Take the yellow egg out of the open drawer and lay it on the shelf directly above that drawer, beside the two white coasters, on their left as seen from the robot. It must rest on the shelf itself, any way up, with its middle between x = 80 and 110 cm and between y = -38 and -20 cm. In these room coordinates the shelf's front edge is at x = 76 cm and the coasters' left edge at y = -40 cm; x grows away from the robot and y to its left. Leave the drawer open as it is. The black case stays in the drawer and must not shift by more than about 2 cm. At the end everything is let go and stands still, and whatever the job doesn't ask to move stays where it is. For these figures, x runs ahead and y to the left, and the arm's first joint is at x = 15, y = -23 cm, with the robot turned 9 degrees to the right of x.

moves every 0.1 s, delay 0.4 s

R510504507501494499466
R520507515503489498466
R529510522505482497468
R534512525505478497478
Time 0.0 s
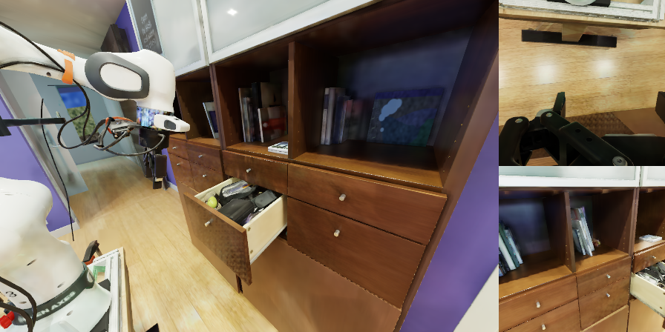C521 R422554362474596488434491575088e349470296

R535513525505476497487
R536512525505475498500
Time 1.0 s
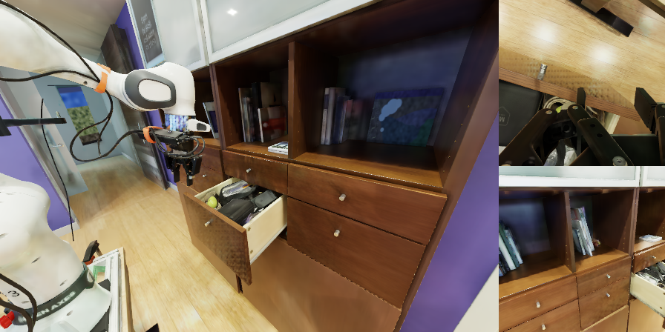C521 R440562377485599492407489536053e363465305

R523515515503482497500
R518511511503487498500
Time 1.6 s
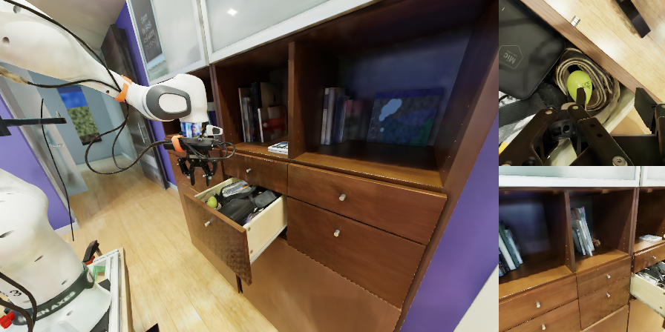C521 R451569385492600496400492505053e372463311

R510507506501493499500
R510507506501494499500
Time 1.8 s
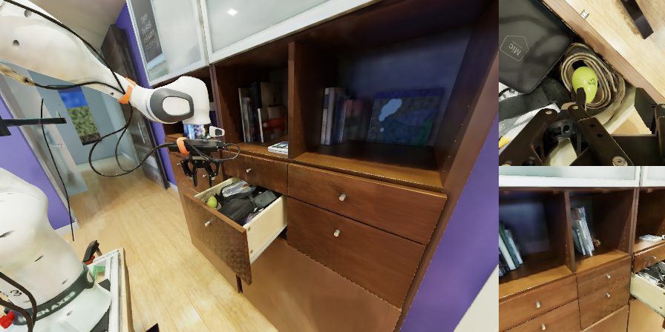C521 R453570386492600497400492500053e374463313

R509507506502494499500
R507505505501495499500
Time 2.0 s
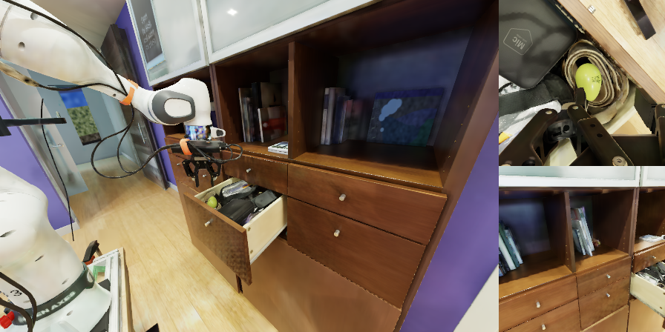C521 R454571387493600497400493497053e375463314

R505503503501496499500
R504501502
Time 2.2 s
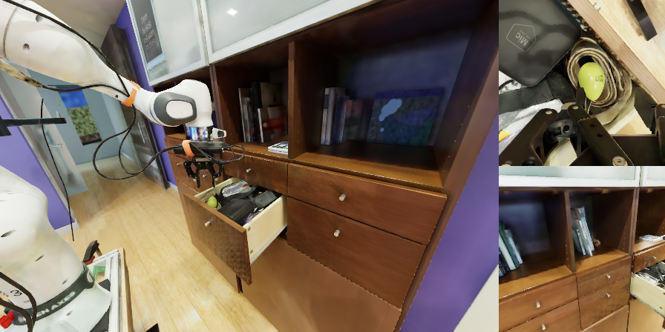C521 R455572388493600497400493494053e376463315

R503500502
R503499502
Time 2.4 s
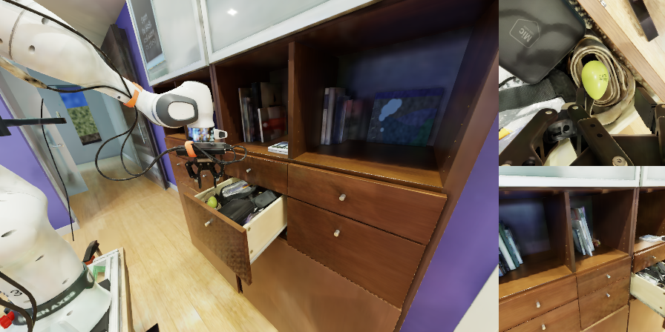C521 R456573388494600498400494492053e377463316

R503499501
R502500501
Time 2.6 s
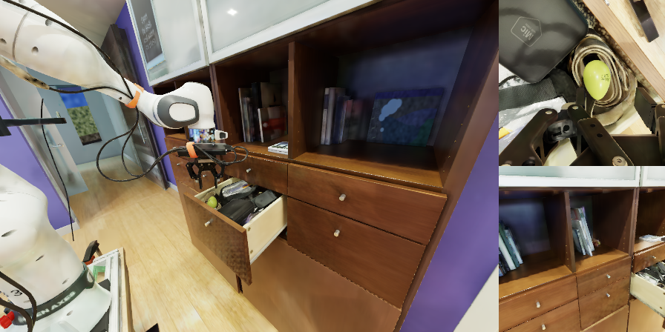C521 R456574389494600498401494491053e377463316

hold
hold
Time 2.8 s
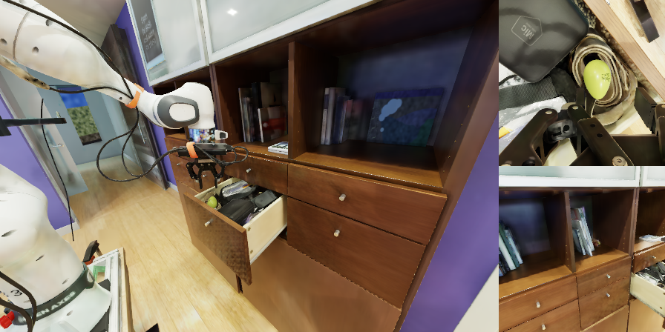C521 R456574389494600498401494491053e377463316

hold
hold
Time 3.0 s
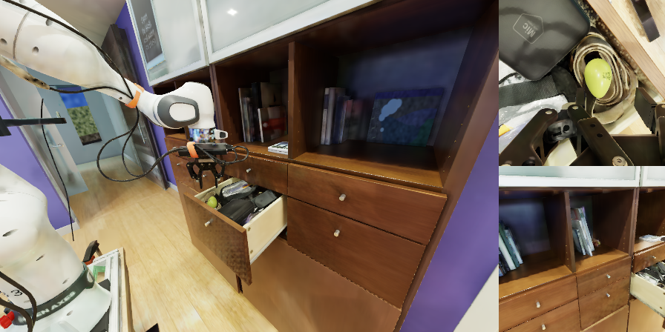C521 R457573389494600498401494490053e377463316

R501511499499500502500
R501523500498499504500
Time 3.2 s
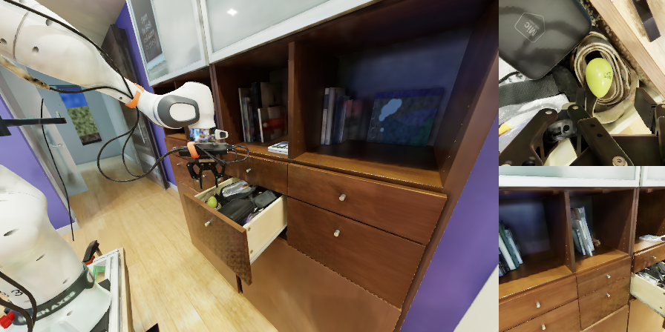C521 R457573389494600498401494490053e377463316

R501532500498498505500
R500535501498498505500
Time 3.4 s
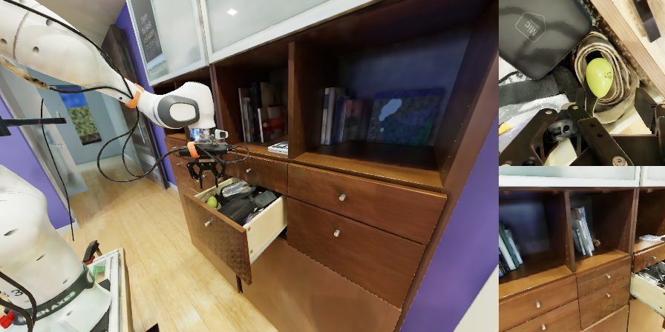C521 R457573389495600498401494489053e377463316

R499527502499499505500
R497523503500500504500
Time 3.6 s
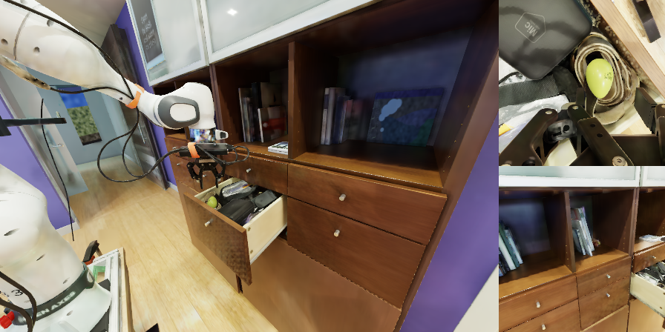C521 R457574389494600498401494489053e378463317

R497518504
R496514504
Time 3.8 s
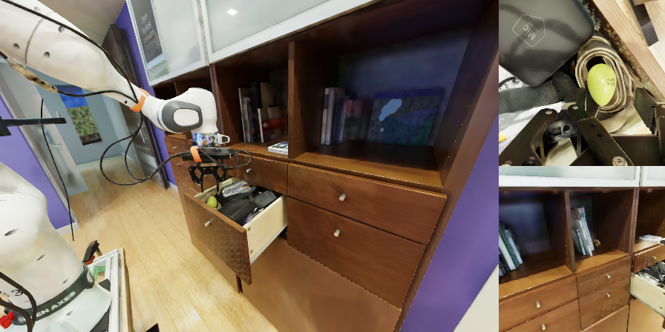C521 R457579388492600496401492488053e380463319

R495513504
R494512503502501501500
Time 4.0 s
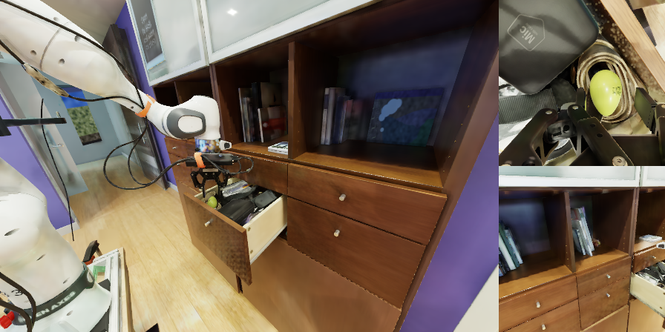C521 R458584388491599494401490487053e383464322

R493511502502501501500
R493510501502502502500
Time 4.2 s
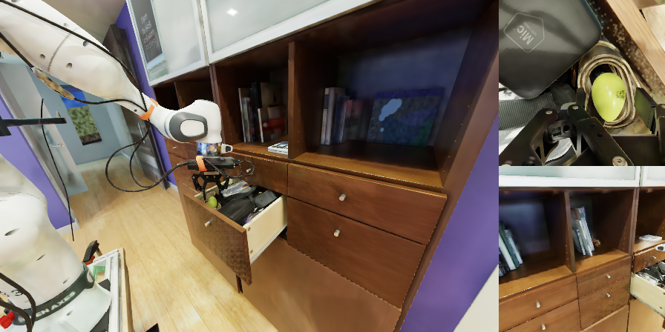C521 R458586388490599493401490486053e384464323

R493510501502502502500
R493510501502502502500
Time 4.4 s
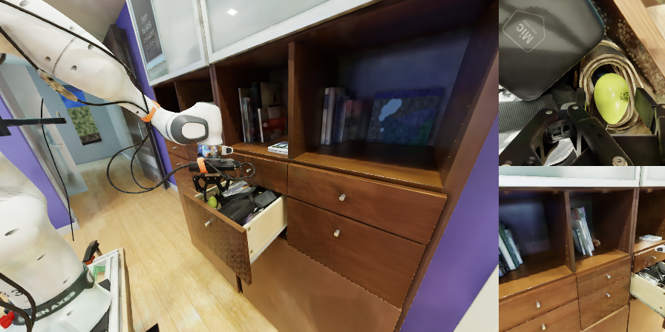C521 R458588388490599493401490486053e385464325

R493508501502502502500
R493505501502502502500
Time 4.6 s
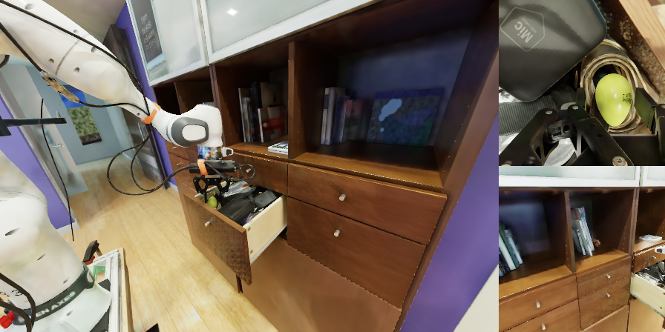C521 R458590388491599493402490486053e386464325

R494503501503501501500
R494501501503501501500
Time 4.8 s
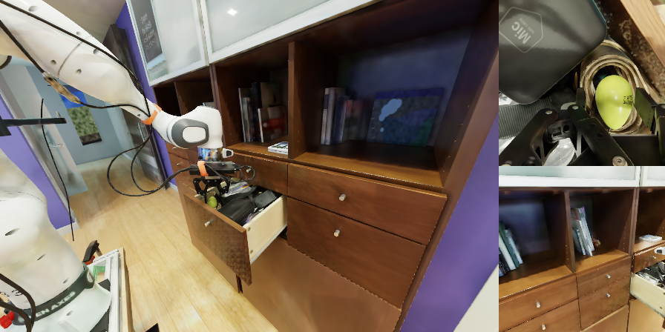C521 R458591388490599493401490486053e386464326

R493501501502501502460
R493500500502502502460
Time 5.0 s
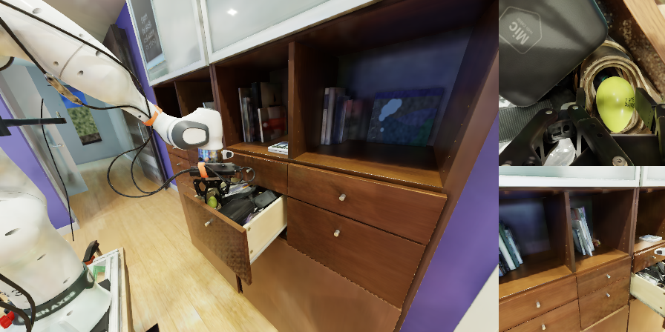C521 R458592388490599493401489486053e387464326

R494500500502501501460
R496499500501501501460
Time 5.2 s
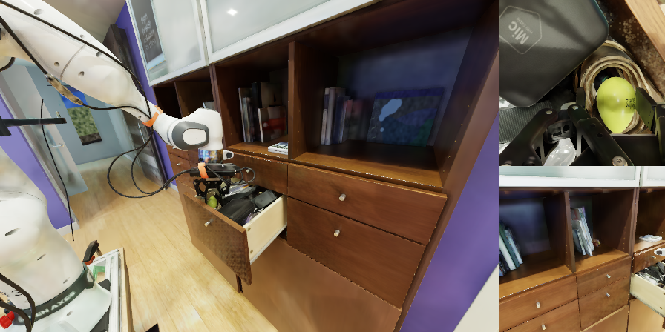C521 R458592388491599493401490486053e387465326

R497499499501501500464
R498498499501500500464
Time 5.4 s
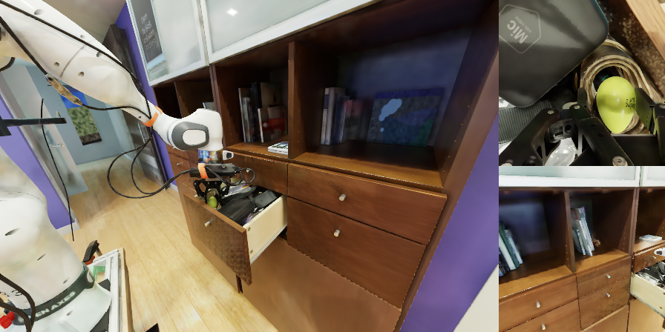C521 R458592389490599494402489487046e387465326

R498498499501500500464
R498498499
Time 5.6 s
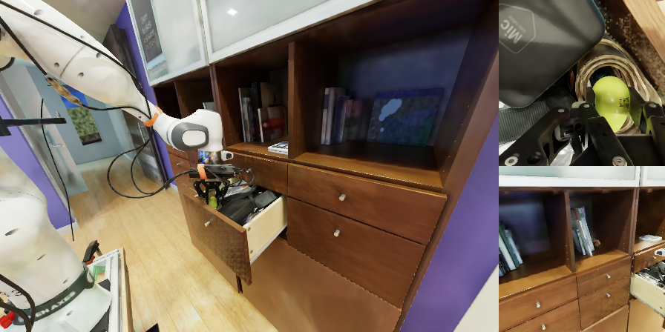C521 R457593389489599495402488487036e387465326

R499499499
hold
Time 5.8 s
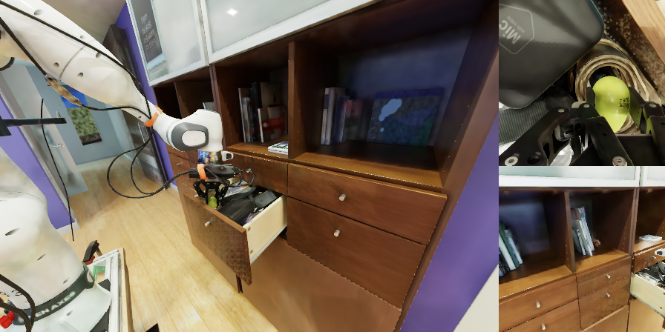C521 R457593389489599495401488487036e387464326

hold
hold
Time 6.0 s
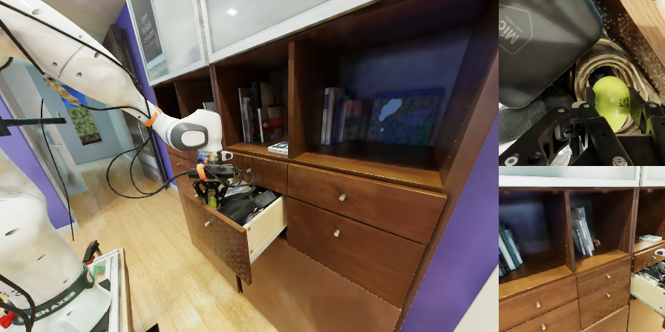C521 R456593389489599496401488487036e386464326

hold
hold
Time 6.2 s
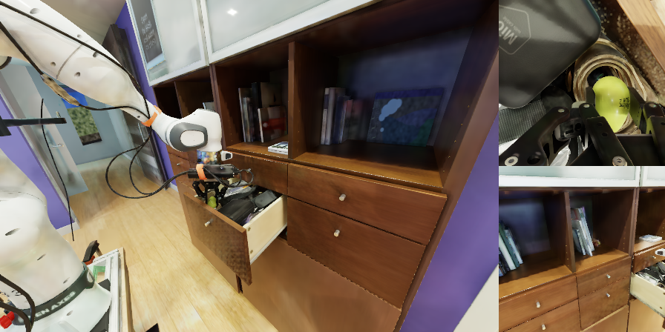C521 R456592389489599496401488487036e386464325

hold
R501488500
R501476500
R501455500501502499490
R501438500503504498490
R506425502507509495490
R509419503510514493490
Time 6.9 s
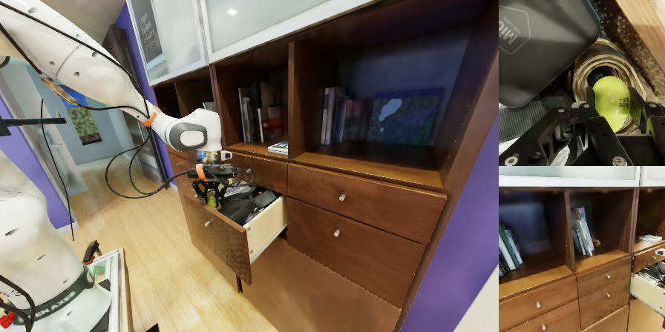C521 R456592389489599496401489487036e386464325

R515422507512518491490
R519427510514520491490
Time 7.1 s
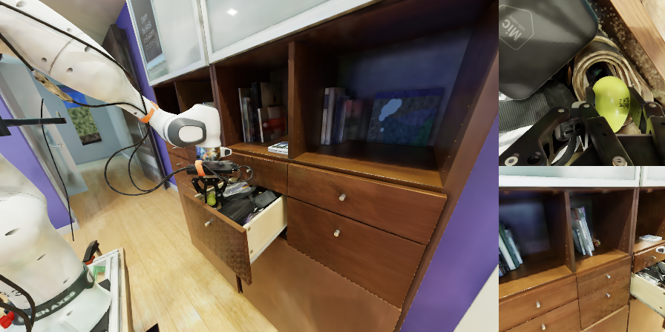C521 R456587389490599498401489487036e383464322

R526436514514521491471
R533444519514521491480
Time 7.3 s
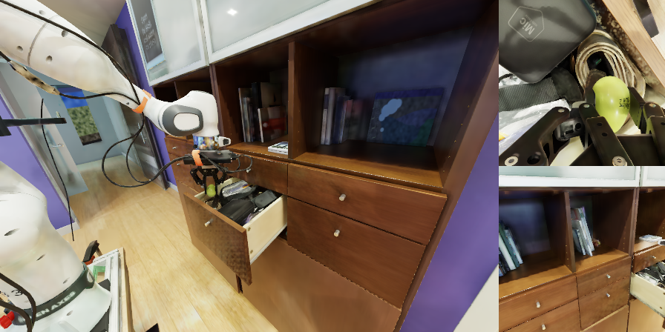C521 R458576390493600502401493490036e379463317

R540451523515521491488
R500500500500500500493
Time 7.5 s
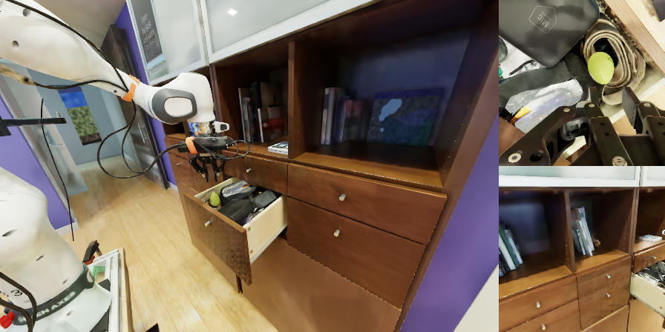C521 R461564391499599511400499497025e374463311

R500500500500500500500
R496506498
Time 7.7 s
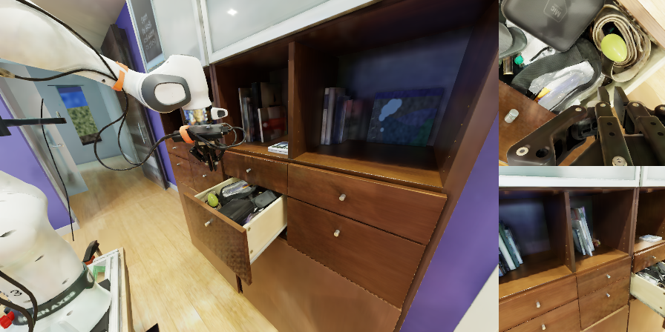C521 R464554393505598519400504506009e370464307

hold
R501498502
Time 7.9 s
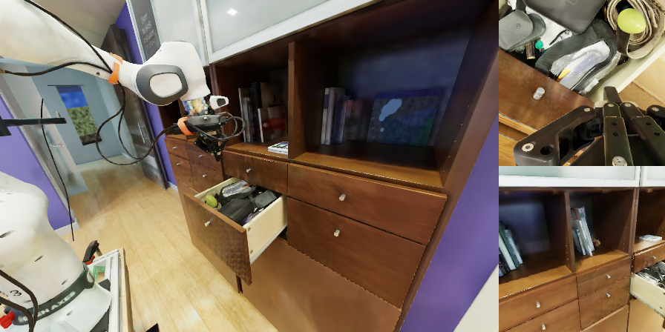C521 R469547395511596525401508514000e369464306

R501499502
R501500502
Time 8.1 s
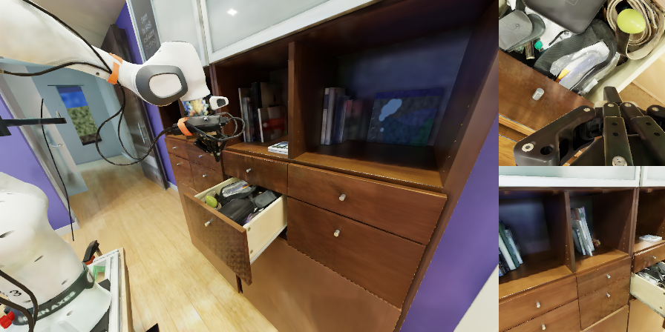C521 R468549395510596525401507513000e368464306

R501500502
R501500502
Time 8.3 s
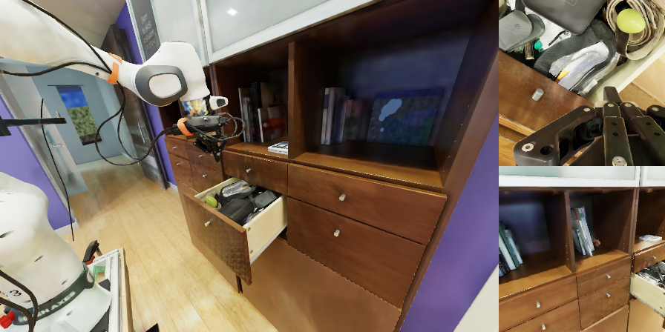C521 R468548394510596525401507513000e368464305

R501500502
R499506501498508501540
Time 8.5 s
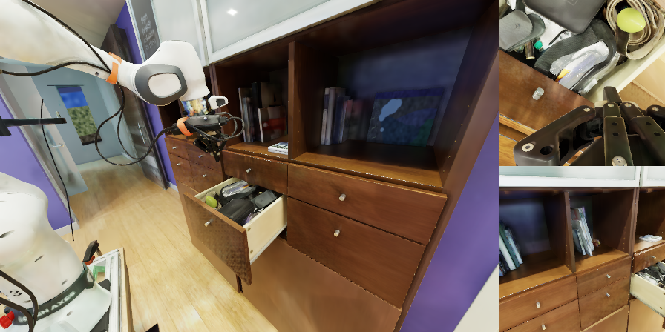C521 R468548395510596525401507513000e368464305

R497511500497516502540
R496516499496522503540
R497520496495524503540
R498521494494525503533
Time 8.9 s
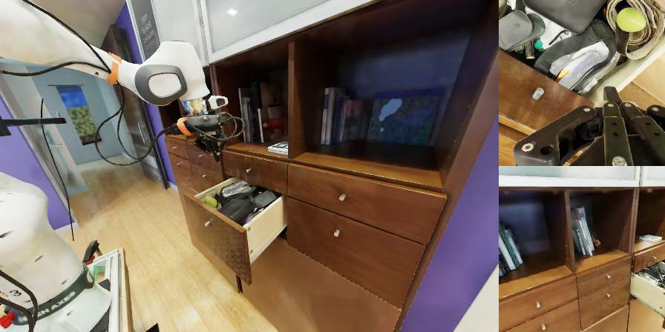C521 R468548395510596525401507514001e368464305

R499521493494526503524
R499519493494526503516
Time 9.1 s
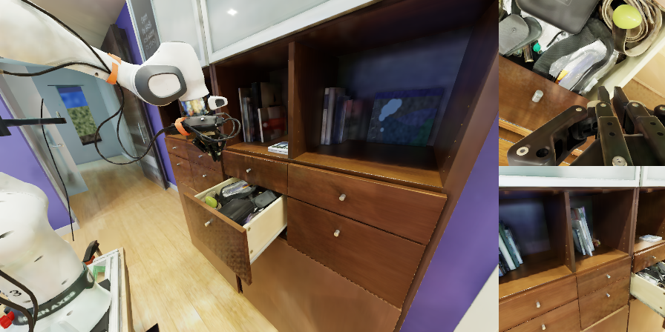C521 R467549395511596524403505522016e368464306

R499519493494526503507
R499518493494526503500
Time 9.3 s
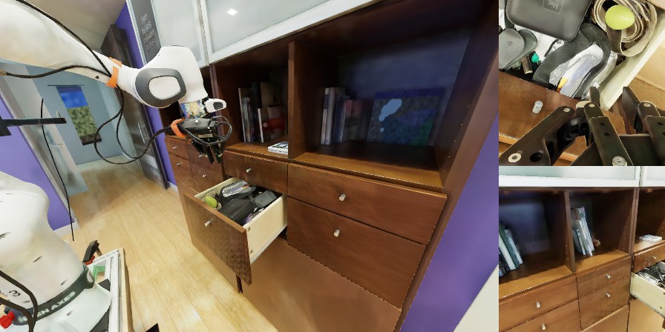C521 R465551396511597521406504533033e367464307

R498518493493527503500
R498517492493527504500
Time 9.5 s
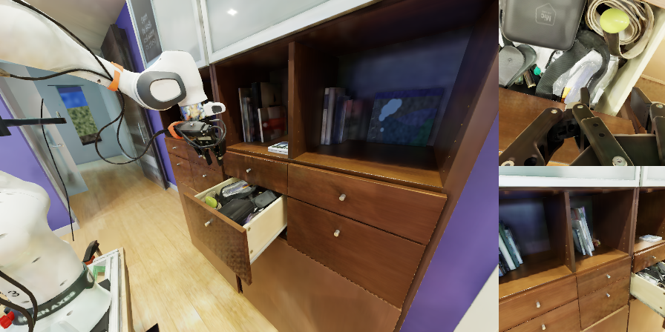C521 R464553395512598518411503545050e367464309

R497517492493526504500
R497516491493526504500
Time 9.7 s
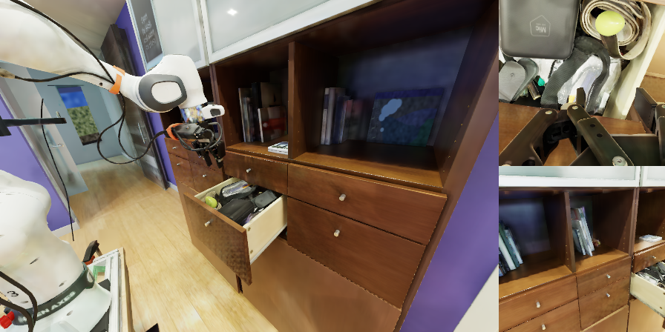C521 R464555395512598514417502556053e367464310

R498515492493526505500
R498515492493526505500
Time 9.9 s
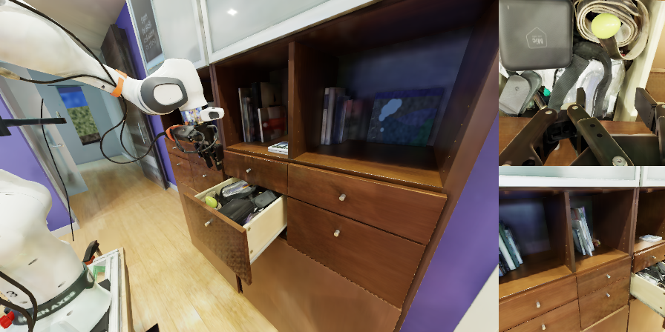C521 R463557395512599511425502567053e368463312

R498514493493526505500
R499514493492526505500
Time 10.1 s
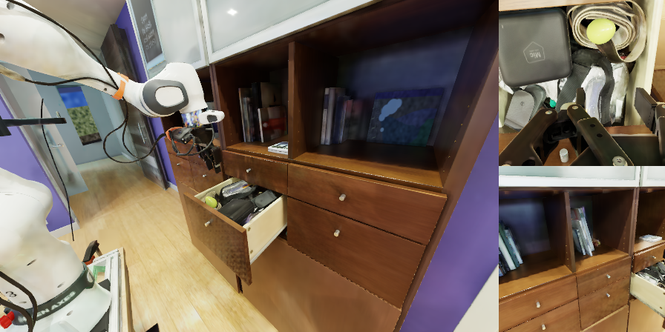C521 R462560395512599508435502576053e368463313

R499514494492527505500
R499514494492527505500
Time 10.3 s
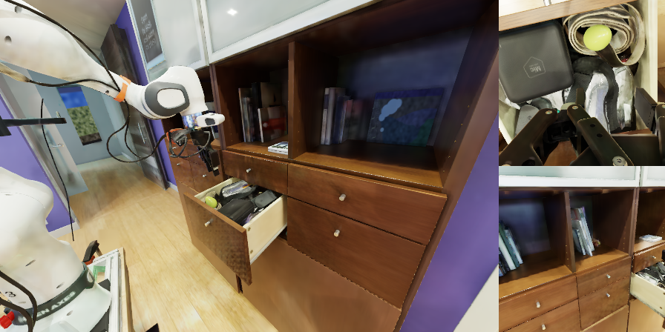C521 R461562394510599505445502584053e369463315

R499514494492526505500
R498514494493525505500
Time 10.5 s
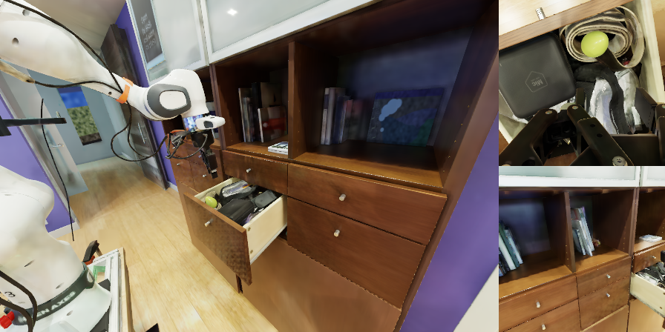C521 R460564394508600502456502590053e370463316

R499514494493523504500
R499512495494519504500
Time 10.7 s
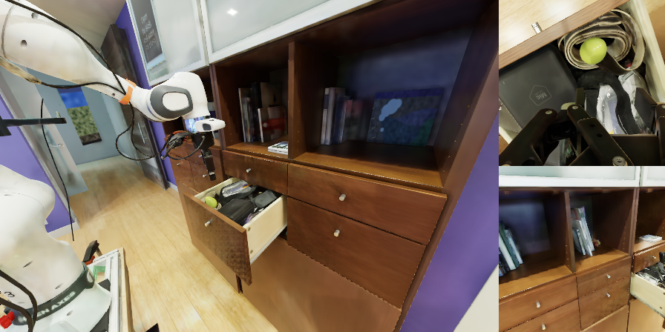C521 R460566393506600499469503595053e371463318

R499510495494516504500
R499509495495515504500
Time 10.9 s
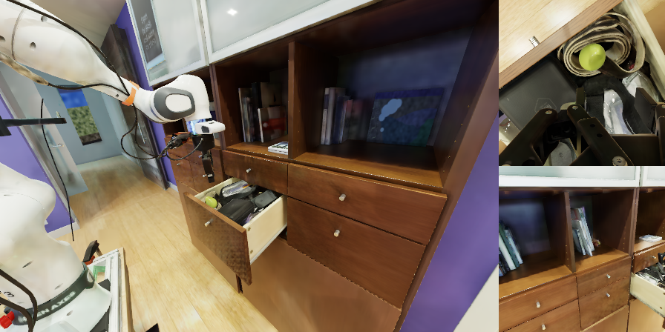C521 R459568393504600496481505598053e373463319

R498509495495514504500
R498509495495514504500
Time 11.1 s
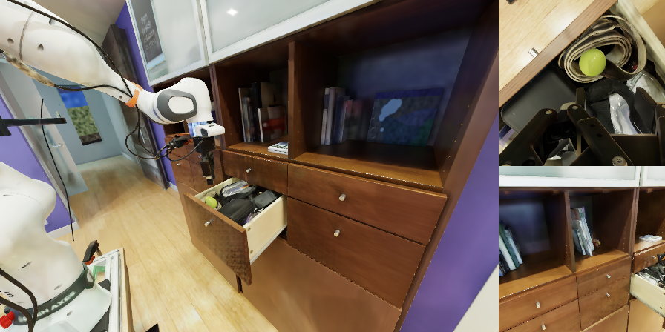C521 R458570393502600494492506600053e374463321

R498507496496510503500
R499504497497506503500
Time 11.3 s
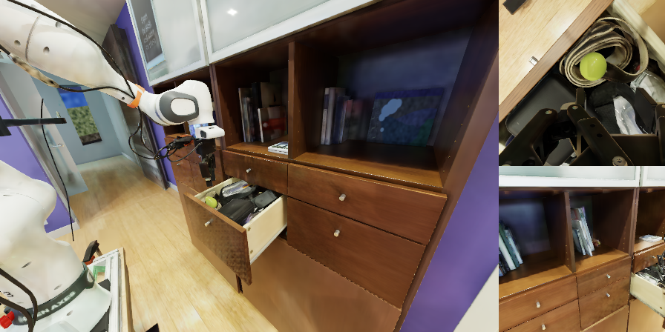C521 R458571393500600492500508600053e375463322

R499502498497503502500
R499501498497502502500
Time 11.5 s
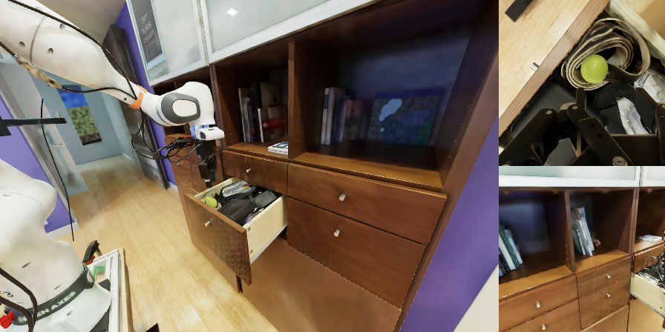C521 R458573392499600491507509599053e376463322

R499500497497502502500
R500500497497502502500
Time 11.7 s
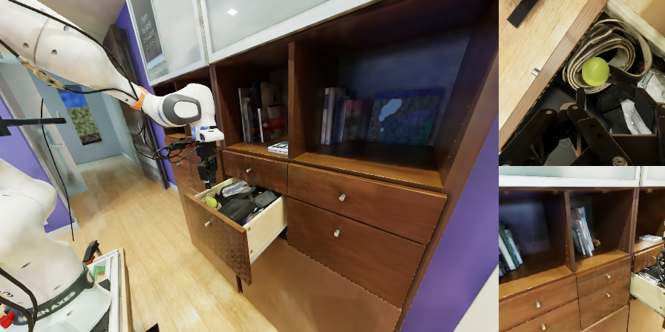C521 R457574392498600490511510599053e377463323

R501500497498501502500
R502501498
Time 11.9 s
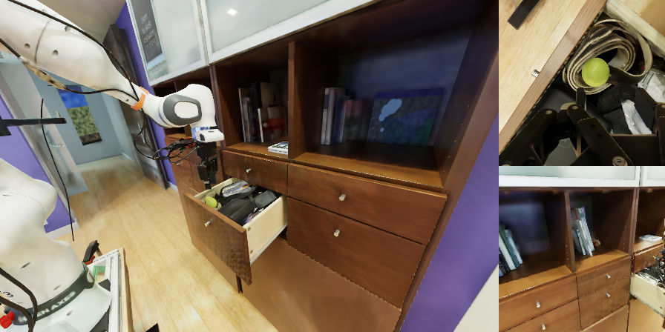C521 R457574392498599490512510599053e377463323

hold
hold
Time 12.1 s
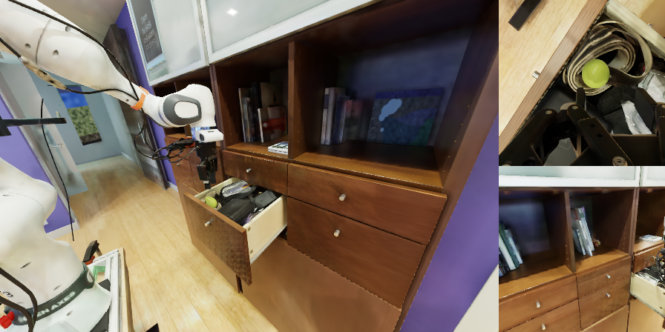C521 R457574392497599490513511599053e377463323

hold
hold
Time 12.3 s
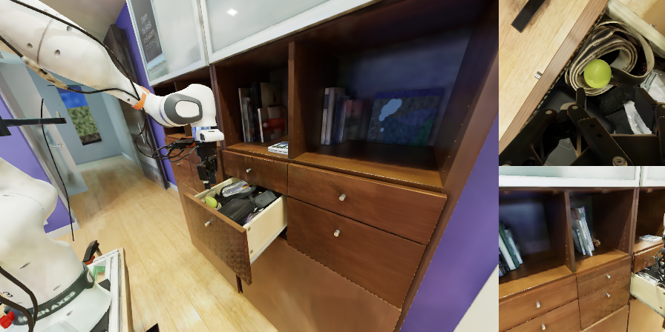C521 R457574392496599489514512598053e378463324

hold
hold
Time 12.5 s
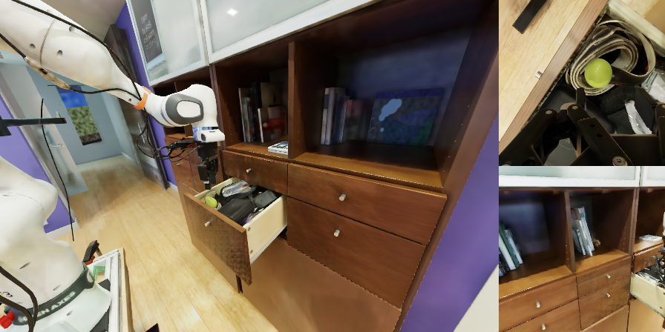C521 R457574391495599488514512598053e378463324

R500508495504502505493
R500518492508503510493
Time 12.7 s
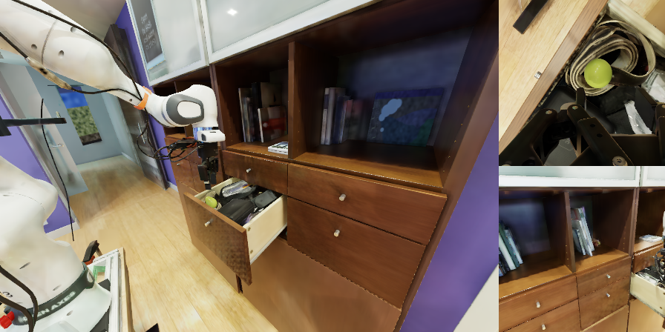C521 R457574392495599488514512598053e379463324

R499527491512505514495
R499533490514505516500
R499527494511504512500
R499525498508502506500
